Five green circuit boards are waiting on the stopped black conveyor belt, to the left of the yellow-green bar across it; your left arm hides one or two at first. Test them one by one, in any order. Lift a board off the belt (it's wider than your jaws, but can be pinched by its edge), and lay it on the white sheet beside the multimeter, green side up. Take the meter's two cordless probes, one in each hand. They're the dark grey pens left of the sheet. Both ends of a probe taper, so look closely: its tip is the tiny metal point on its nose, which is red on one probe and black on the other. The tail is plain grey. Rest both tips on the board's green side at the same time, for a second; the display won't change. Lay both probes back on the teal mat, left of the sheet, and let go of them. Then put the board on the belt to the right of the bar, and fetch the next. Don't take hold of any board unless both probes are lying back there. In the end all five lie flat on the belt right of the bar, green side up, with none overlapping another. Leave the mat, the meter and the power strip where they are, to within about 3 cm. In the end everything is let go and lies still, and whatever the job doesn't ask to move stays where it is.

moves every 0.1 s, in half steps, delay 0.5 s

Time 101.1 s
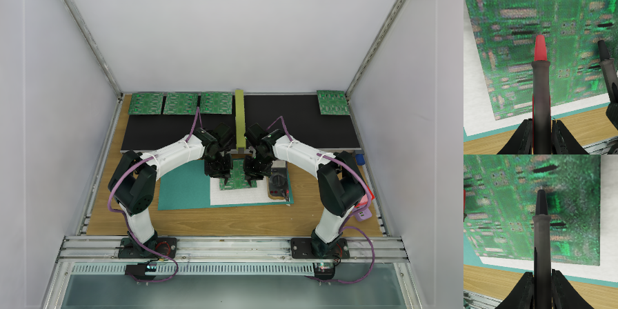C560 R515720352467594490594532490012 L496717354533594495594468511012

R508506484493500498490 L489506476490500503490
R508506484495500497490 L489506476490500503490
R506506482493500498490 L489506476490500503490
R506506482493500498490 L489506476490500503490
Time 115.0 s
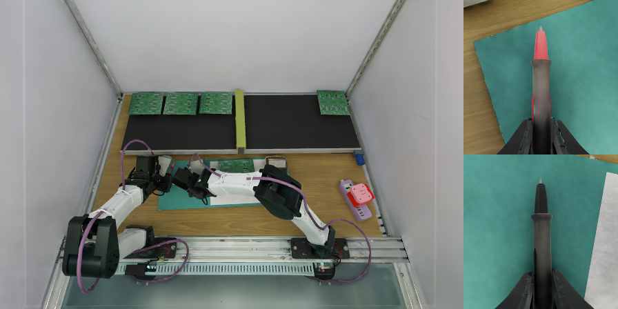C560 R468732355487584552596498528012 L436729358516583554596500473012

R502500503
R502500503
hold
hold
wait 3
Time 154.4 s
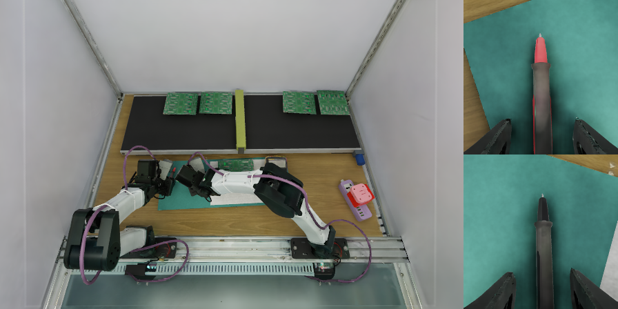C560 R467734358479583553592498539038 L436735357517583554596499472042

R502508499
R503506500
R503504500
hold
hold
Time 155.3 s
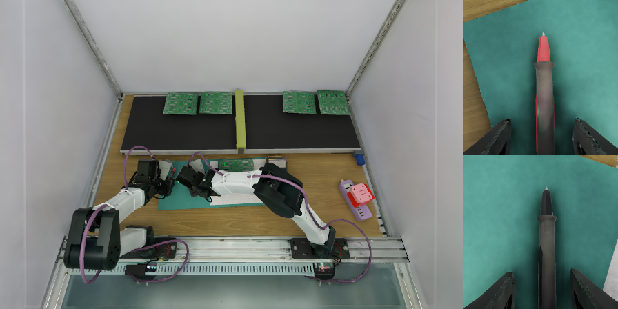C560 R467736357479584551591498541038 L435735357515583554596500472042

R513490494493502495481 L498498501500500500477
R528480491485504491489 L498498501500500500489
R540458483477506487489 L500498480487500500489
R554436475469508483489 L502498460474498500489
R555408472467512490490 L502484448467496500490
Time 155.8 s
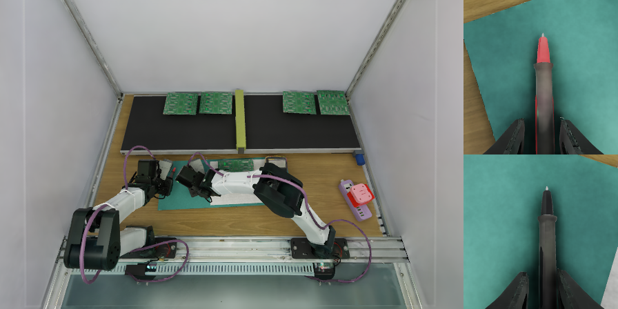C560 R466736357478583551591499541016 L435735357516583554596500472018

R543382474467514500490 L501468440462494500490
R525370477470516511490 L500464442463492501490
R527382479471518518490 L505444455464488500490
R537404476468520520490 L512430463464486500490
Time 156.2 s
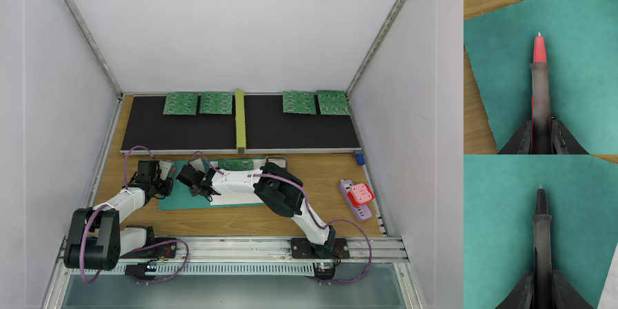C560 R468736356480586547591498541012 L435735356516584553596499472012

R546428474468518518490 L513424472468484498490
R553444474468518518490 L531432481471482495490
R561458470466518514490 L548452483469480493490
R565464467464518513490 L566460487468480492490
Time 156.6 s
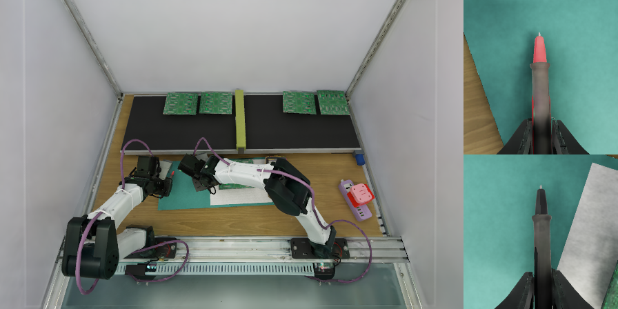C560 R474726354486593535593501536012 L436731351515590541597496475012

R545464473473514511490 L545470490478482494490
R546462471473514511490 L547474489477482493490
R548462467473512511490 L553480484474482490490
R563464463467514510490 L574478485469484489490
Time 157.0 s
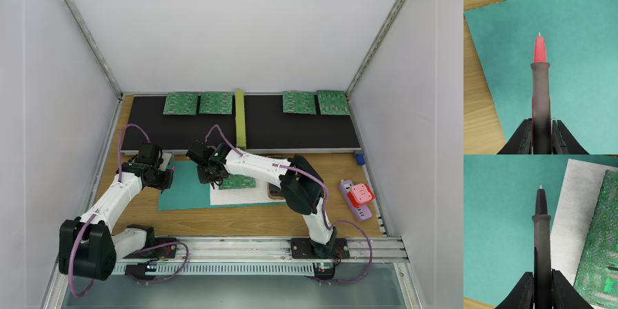C560 R480718354481595524595513527012 L440719351515593533598491480012

R553464471473512508490 L563480486476488489490
R553462471472514509490 L565480482473486488490
R557464466469512509490 L568480477467484488490
R566468461465512510490 L578478477465486487490
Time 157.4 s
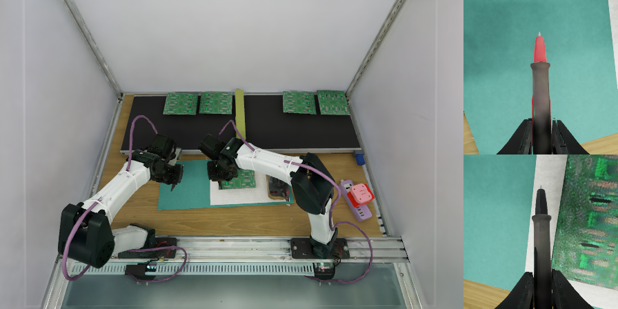C560 R487717352478597513596520518012 L450715351517596524598486487012

R571466470466516512490 L591476474460486485490
R568464477470516513490 L589474471460484485490
R560464479473514514490 L585474472460484485490
R546476484483508514490 L586476480466486486490
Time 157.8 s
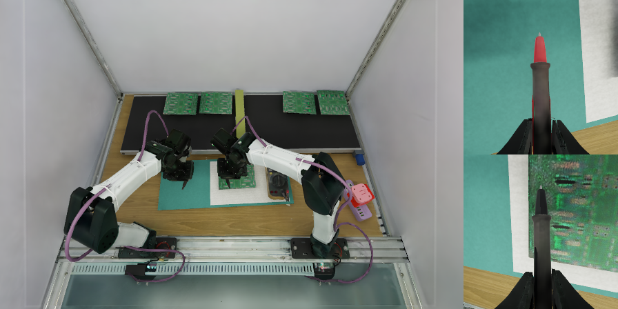C560 R495715351475597503597524510012 L460714351520597515598481493012

R533490490490502513490 L585480489470488485490
R523500494496500511490 L587480498475488484490
R509496498500498510490 L566482497482490486490
R504496502503498510490 L550502496487494490490
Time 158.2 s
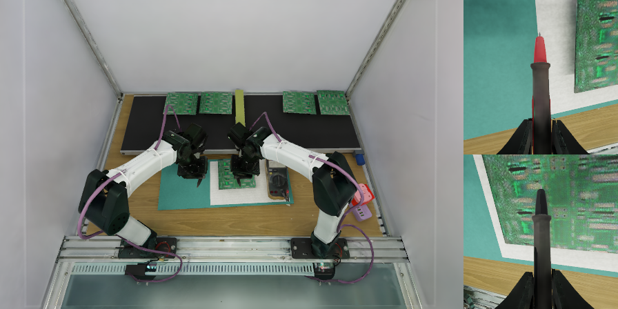C560 R506713351471595493596529496012 L474712351525597503597475501012

R503498500505498509490 L539518495492496493490
R504502499502498506490 L538528500495498494490
R503496498502500506490 L533524500495500494490
R499496498502498506490 L519524498495500497490
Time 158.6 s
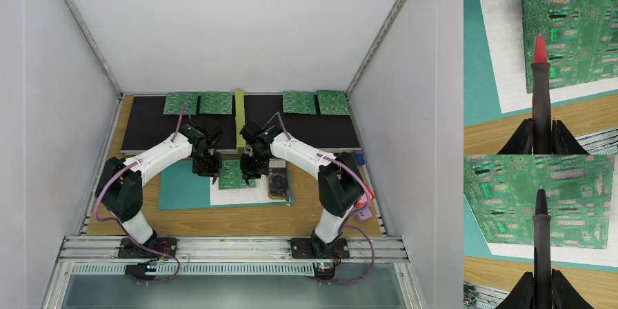C560 R513715351469594489595530489012 L487711352531595494595470509012

R501500494 L508524494
R502502493500500503490 L501526489494500502490
R502500493 L499526486494500502490
R501504492 L496524485494502502490
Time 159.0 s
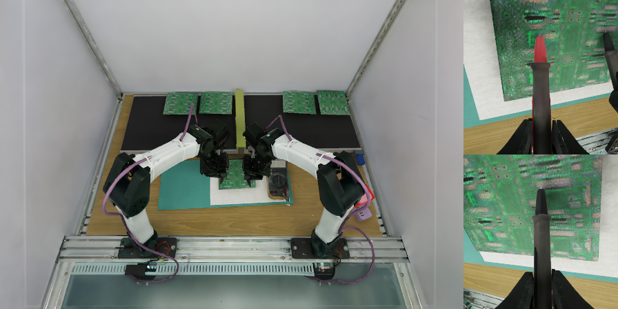C560 R515719352468594489595531489012 L493714352533594493594468511012

R501508489497500500490 L493522488494502502490
R503510488 L490522487494500502490
R503510485495500497490 L489518486492500503490
R506510482493500498490 L486516483491500505490
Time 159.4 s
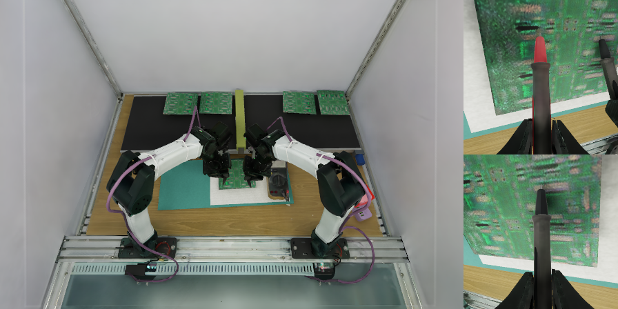C560 R515720352467594490594532490012 L495717354534594494594467512012

R506510482492500496490 L488510484491500505490
R506510482492500496490 L488510484492500503490
R506510482492500496490 L488510484492500503490
R506510482492500496490 L488510484492500503490
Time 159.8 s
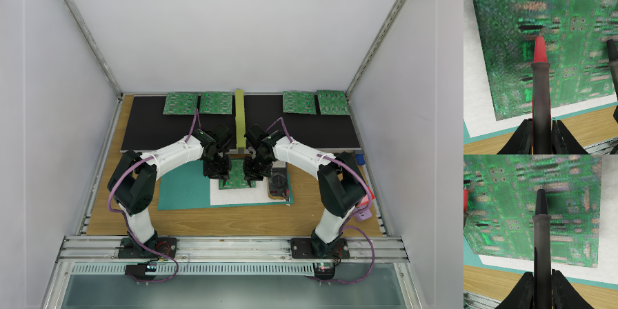C560 R515720352467594491594532490012 L495719353533594493594468512012

R506510482492500496490 L488510484492502503490
R506510482492500496490 L488510484492502503490
R505510483492500496490 L489510486492500503490
R505508483492500496490 L490510485492502503490
R506508485493500495490 L490510485491502505490
R505508483493500495490 L490508485492502503490
R506508485493500495490 L493508485492502503490
R507508487495500497490 L493508485492502503490
R509508488495500497490 L494508487492500503490
R507508489495500497490 L493506488492500503490
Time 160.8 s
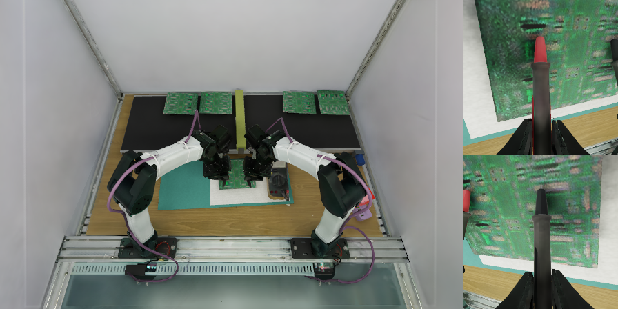C560 R515720352467594491594533490012 L494719353533594493594468512012

R507506489495500497490 L493506488492500503490
R507506489495500497490 L493506488492500503490
R507506489 L494506487492500503490
R507506489 L494506487492500503490
R505506491 L493506488492500503490
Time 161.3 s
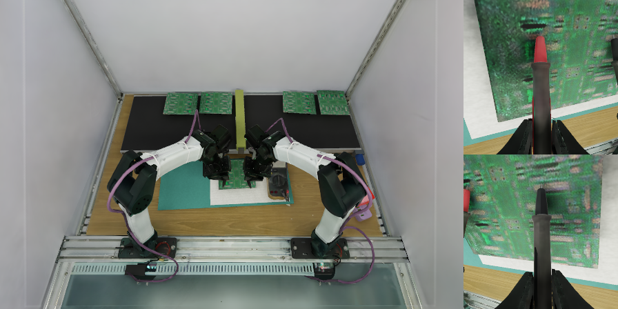C560 R515720352466594491594533490012 L494719353533594493594468511012

R505506491 L493506491495500504490
R507506492 L493506491495500504490
R507504492 L493506491495500504490
R507504492 L493506491497500505490
R505504491 L493506491497500505490
R507504492 L492504493
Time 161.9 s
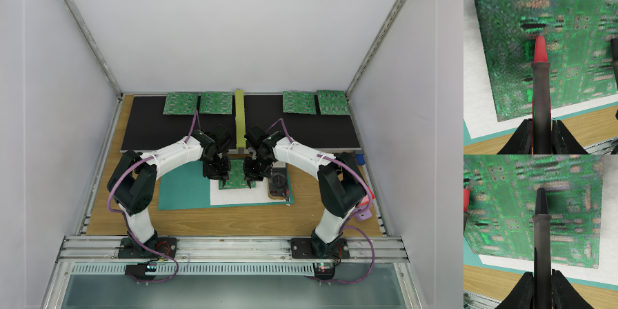C560 R515721352466594491594533490012 L494719353534594493594467511012

R507504492 L492502493
R507504492 L492502493
R507504492 L492502496
R505502493 L494500499
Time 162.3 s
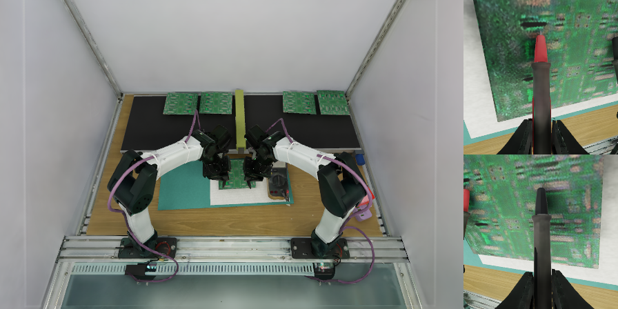C560 R515721352466594491594533490012 L494720352534594492594467511012

R505502493 L495498504
R505502493 L495498504
R506502495 L497498502
R506500495 L497498502
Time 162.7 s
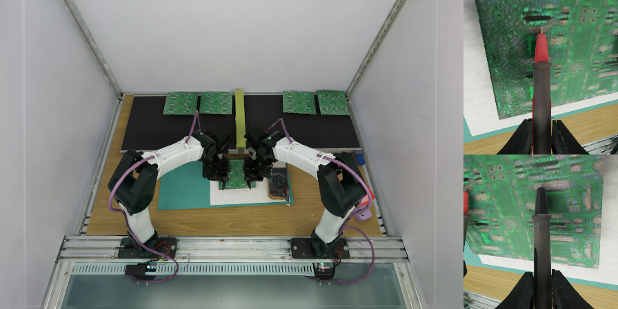C560 R515721351466594490594533490012 L494720351533594490594468511012

R506500495 L497498502
R505500493 L497498502
R505500493 L497498502
R503500495 L498498504
R505500496
R505500496 L498498504
R505500496
R503504495 L497500502
R505506496 L498504504
R505506496 L498504504
R503504500 L498504504
R502504499 L498504504
R500504500 L498504504
R500504500 L500504503
R501504502 L500504503
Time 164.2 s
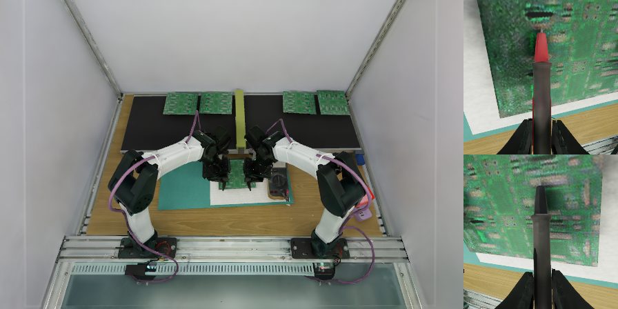C560 R515721351467594489594532490012 L494720351533594490594468512012

R503504500 L500504503
R501504502 L500504503
R501504502 L500504503
R501504502
R501504502
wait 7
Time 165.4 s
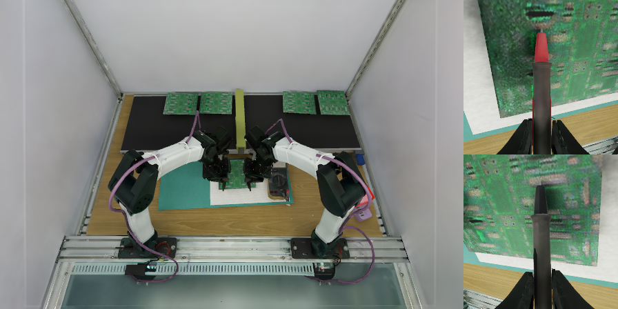C560 R515721350467594488594532490012 L494721351532594490594469511012

hold
hold
hold
hold
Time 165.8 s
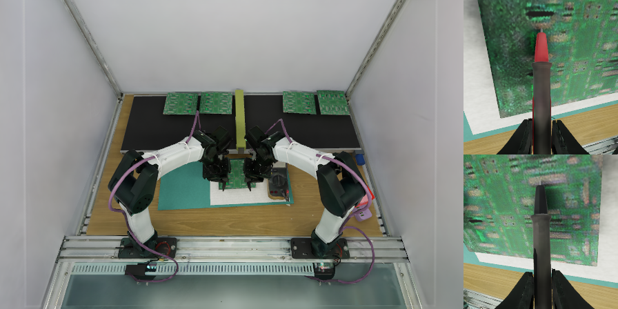C560 R515721350467594488594532490012 L494721351532594490594469511012

hold
L492488496498500501490
L483474491497500505490
L472458494499502508490
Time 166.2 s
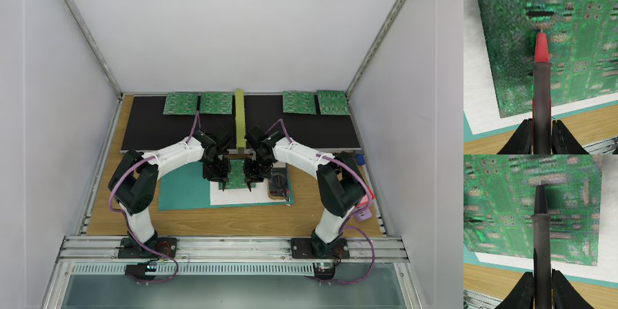C560 R515721350467594488594532490012 L494721351532594490594469511012

L462440497503502510490
R507490492499502496490 L459434525524506504490
R513476484495502491490 L464428561547510491490
R507456492501502489490 L469432583564516481490
R500438503509502488490 L476438590570524476490
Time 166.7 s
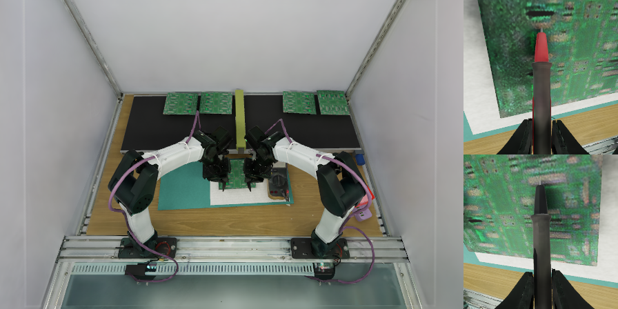C560 R515721350467594488594532490012 L493721350531594489595470512012

R458432541532500498490 L483444592571528474490
R412432582555496512490 L490446597574530475490
R394436598560496524490 L514444596566526471490
R398442600555496531490 L540440593558522470490
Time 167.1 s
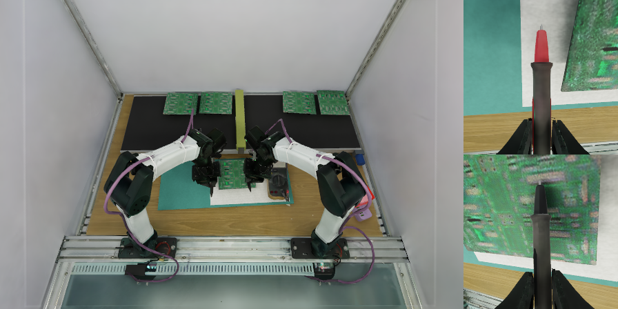C560 R516722349469594486595530489012 L479720346514598485598488513012

R400442606554498536490 L549438594555522470490
R404440604551498539490 L555442589549518469490
R404438601549498543490 L554442585547516469490
R404436598546498543490 L558440584545514467490
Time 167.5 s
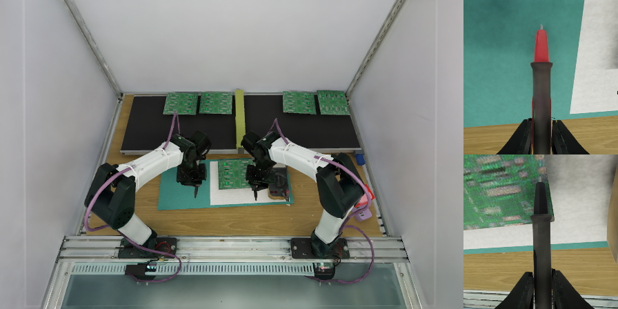C560 R521720341488597480599511489012 L466720346509600497599491506012

R405436593545498544490 L560440583544514465490
R406436591545498544490 L561440581544512465490
R405436590543498542490 L560438580544512465490
R388440591551494539490 L529442582551516470490
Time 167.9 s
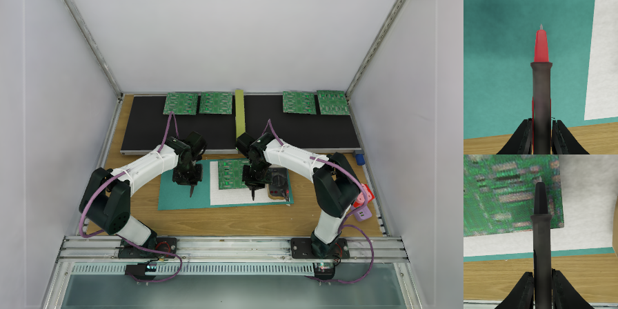C560 R520721343491598485599507491012 L463720347507600502600493500012

R378446581558490531490 L493454579555518480490
R392462567551490526490 L482470568549516484490
R395476557551492516490 L464488554546516494490
R393484561553494512490 L456492555549520497490
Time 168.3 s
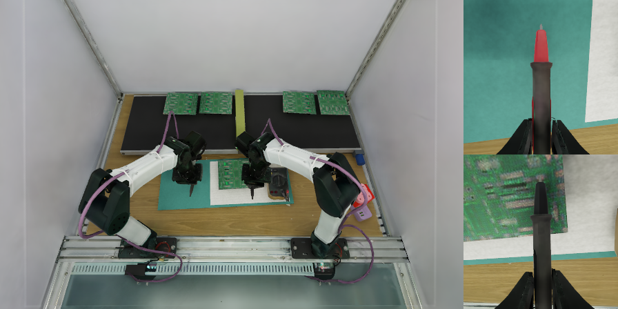C560 R519720344490599487599509491012 L464719349509599505600491498012

R403484564548496513490 L469490555544516498490
R392482560553492512490 L467480564550518496490
R385478560554492511490 L469474570556522497490
R369474563561488510490 L455482576562522497490
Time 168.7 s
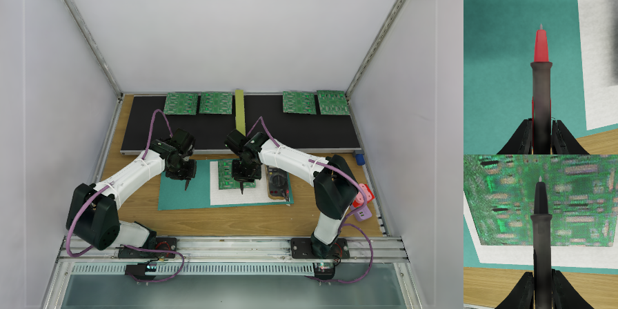C560 R508715348484599501599516500012 L459714353516597520599486491012

R356476557564486511490 L446482580567520501490
R382474554554490514490 L472476581560520499490
R386476556552492518490 L485490575553518499490
R383476559552492520490 L490502571548516500490
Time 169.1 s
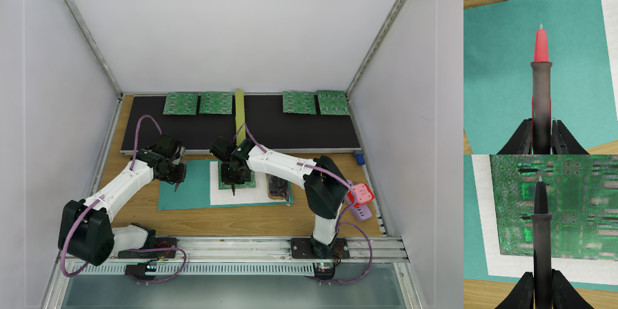C560 R499717349489598514599510508012 L450716353515594530598489484012

R379476557551492523490 L488512563544512498490
R386498546547490521490 L491514553537508499490
R399510533539490520490 L500506551533508497490
R414516532534492521490 L506502549530508497490
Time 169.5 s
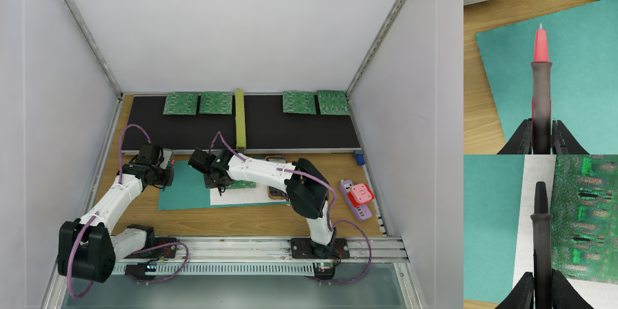C560 R486718350492595531598501519012 L439718356513589544598496479012

R423510535530494522490 L506500546525506496490
R433506535526496523490 L508496542522504496490
R442502530522496521490 L511490540521504494490
R450504527519496518490 L511486537519504495490
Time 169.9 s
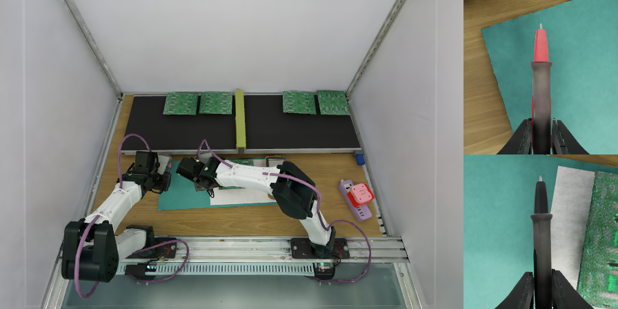C560 R477721352492589544597497524012 L435726356513587548597499476012

R456506525518496516490 L510486535519504495490
R458506521516496518490 L510486535518502494490
R459506522516496518490 L510488533516502495490
R460502521516498518490 L512486534516502495490
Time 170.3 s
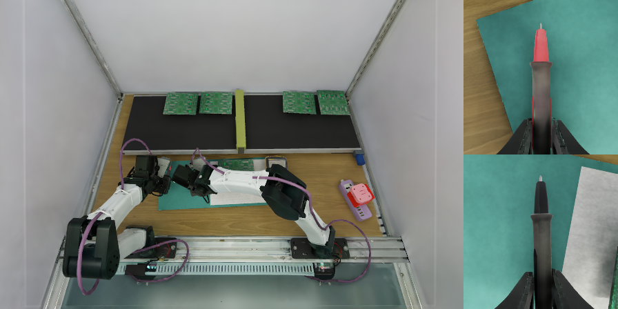C560 R472727352491587549596495526012 L434730355512587548597501475012

R468504520512498516490 L511484537518502494490
R472504519510498513490 L511484537518502494490
R472500519511498514490 L511484537518502494490
R472500519511498514490 L511484537518502494490
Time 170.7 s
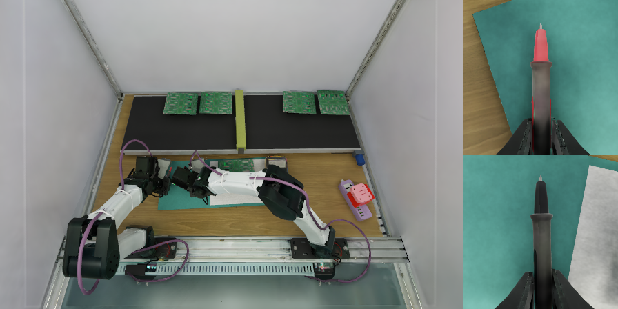C560 R471729352491586550596494527012 L434731354512587548597501474012

R472498519511498514490 L511484537518502494490
R472498519511498514490 L511484537518502494490
R472498519511498514490 L508482537518502496490
R470498521510498515490 L508480532516502498490
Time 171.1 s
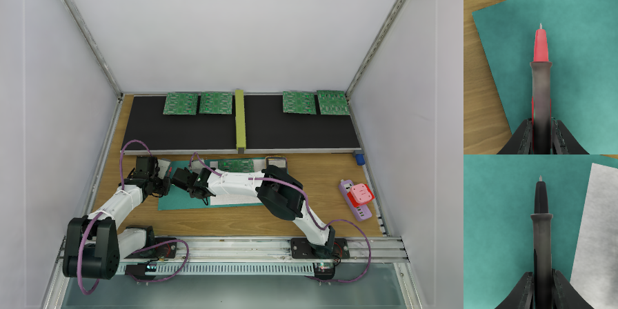C560 R471730352491586550596494527012 L434731354512587547597500474012

R468492520510500515490 L504482528514500499490
R468488520510500515490 L503486520512500499490
R471486515508500514490 L501490514507500499490
R476486511506500513490 L501494507
R482488509503500510490
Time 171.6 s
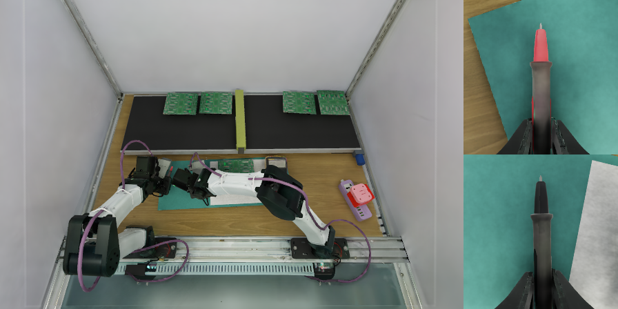C560 R471731352492586550596493528012 L435731356514586549596499473012

R488492504502500506490
R496496501
R497496500
hold
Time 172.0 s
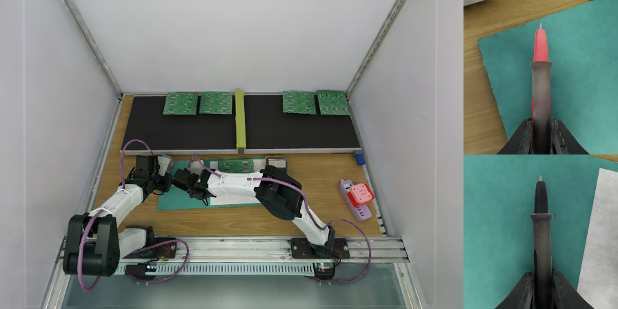C560 R469731354489584552596495528012 L435730359515583554596500473012

hold
hold
R500506497 L499508498
R500514497 L499516498
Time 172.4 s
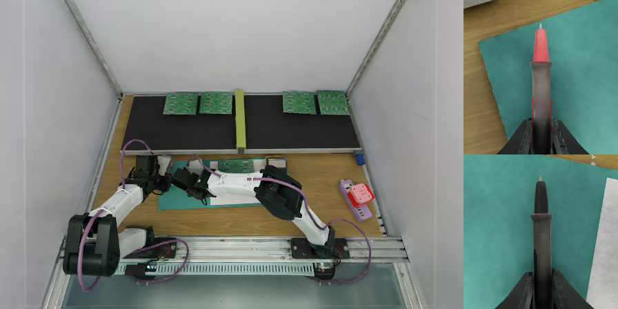C560 R467730354486583554596498528012 L435730359515583554596500473012

R502522499 L499524498
R503530500 L499528498
R504534499 L499526498
R506534498 L500520500
R506526498499502498526 L500516500503500500526
R506520498499502498526 L500512500503500500526
R506520498499502498523 L500508500503500500523
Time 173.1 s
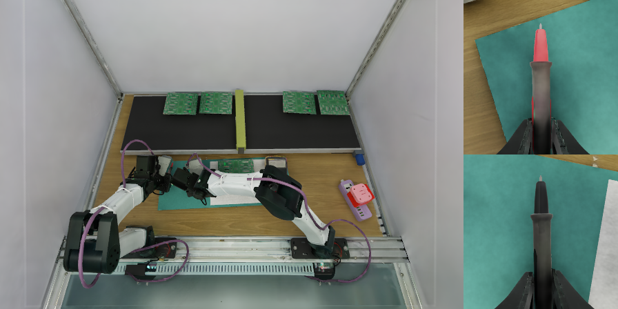C560 R467731355485583554596499528012 L435732358515584553596500473012

R506518498 L499504498
R508518497 L499506496
R508516497 L499506496
R506512498
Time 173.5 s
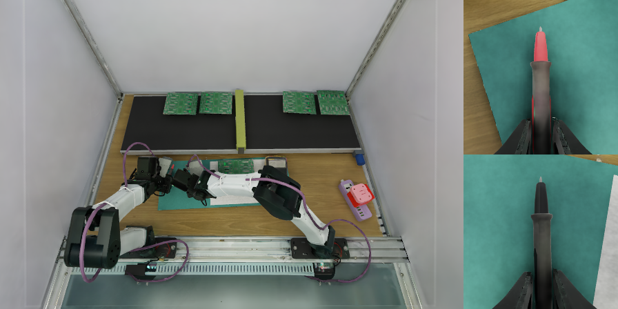C560 R467733355485583554596499529025 L435734359515583553596500473025

R515488496504496489500 L496494495498502507500
R522466493508492481500 L493488491494504515500
R535438493515486468506 L489464496497510525505
R541412491518478458506 L489438506502516534505
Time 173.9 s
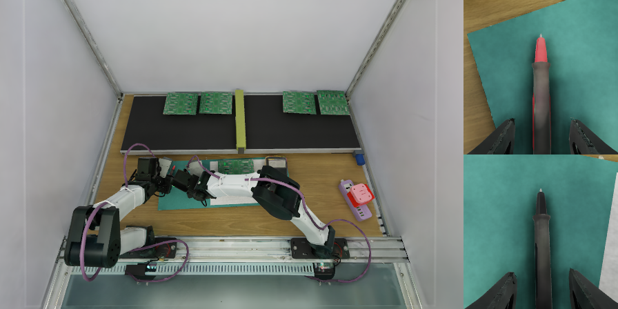C560 R467734355485583554596498528037 L435734359515583554596500473037

R535390490524472456509 L492406532512520539507
R532374492525468457506 L494390548519522541500
R525376496527470466508 L495402555521520540507
R519386498527472473505 L496416557521518537505
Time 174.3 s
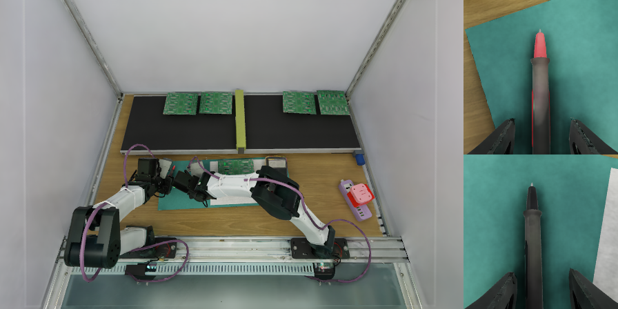C560 R469735355489583555596493529038 L435735357514584553596501473038

R514402499525476477500 L496428557520516532500
R516414498527476479506 L499434564523516533500
R521424494527474476506 L502432577527518535500
R521438494522478480500 L503438569526514530500
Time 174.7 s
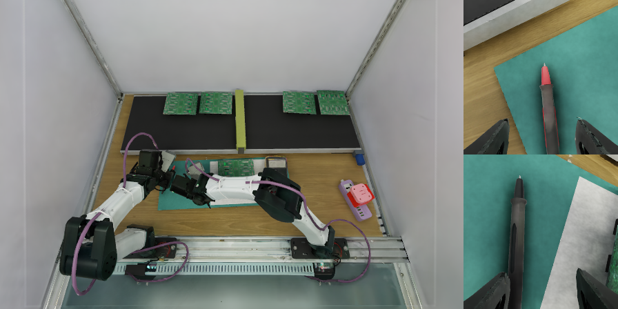C560 R475729353500579561588470538048 L436722363508581559592517465046

R522440493524478479505 L506436582530516532508
R524442491525476477505 L508434591533518535508
R534446486529474472508 L510434604535520541510
R536444484531472468506 L511432608537522544505
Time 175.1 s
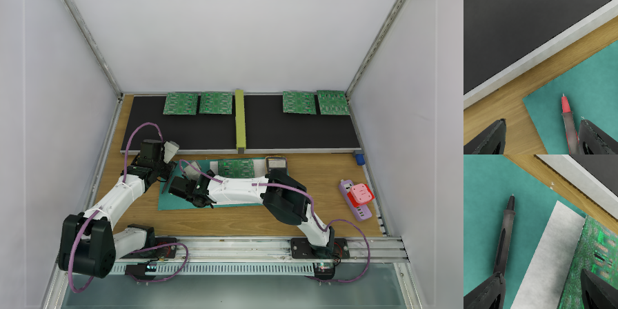C560 R476720353501572570579456544055 L436714370503576565585532459049

R534442486532472470508 L510430609539522546508
R533444487534472468505 L508430608540524548505
R534446488534472468508 L507428609540524548508
R533446487532472467506 L507430609540524550505
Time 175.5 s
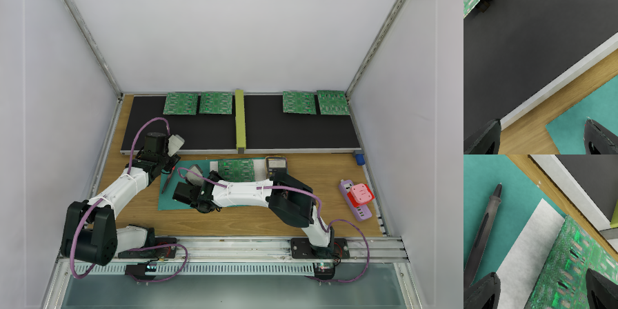C560 R482717351503564577564440548062 L438710381499569572575549454059

R530444487532472470508 L511428611538526549508
R527444486533472471505 L511428611538526549505
R523446487534474478508 L512430610538528549508
R517448489535474483506 L513432607538528549506
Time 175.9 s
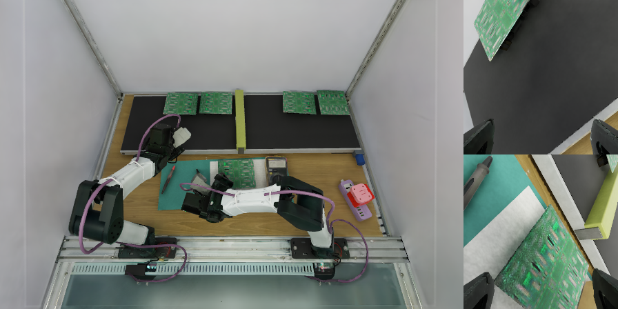C560 R488715348503555584547425548070 L439708393497561579560565453067

R520476500529480482508 L513432604540526548509
R525502509525484480505 L510430604540524545506
R516506513519488488500 L507432583534520534500
R510522513509492488500 L506458579532516528500
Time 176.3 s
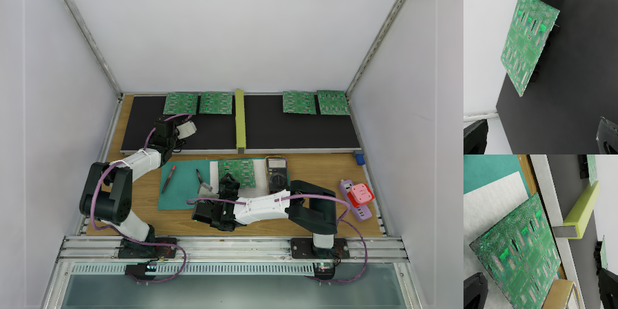C560 R495714345499544590525413543080 L442705407497550586537581454076

R503530513501494492500 L504482573526512523500
R501530514499498493500 L504492563522510518500
R507526509498500491500 L500504546514504512500
R502512506498498494500 L498494530512502506500
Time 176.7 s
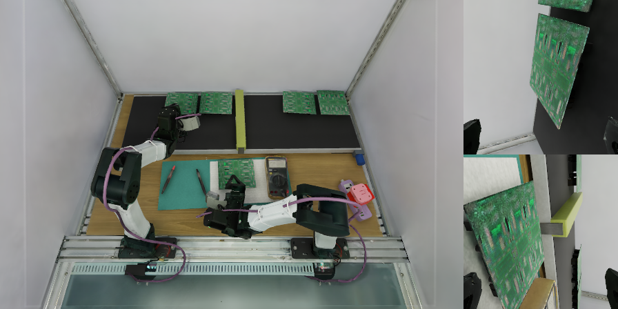C560 R501716344494534594507406534088 L444702420499539592514591461085

R500504503498498497500 L497488525511500501500
L497490522508498501500
R501504502498500497500 L496494521507498502500
R501504502498500494500 L495492519506498501500
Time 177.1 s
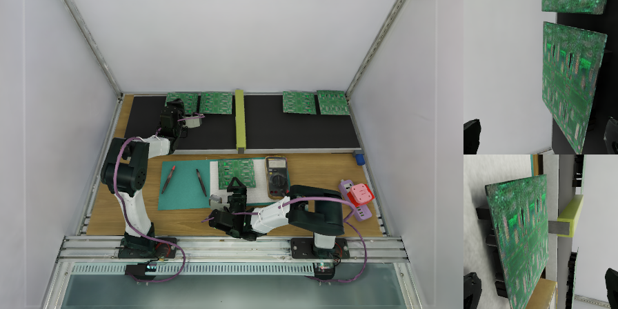C560 R503721345494532594500405532088 L445707428502534594501594466085

R501504502 L496484518508498501500
L495484517506498501500
L495486517
L496492514504498502500
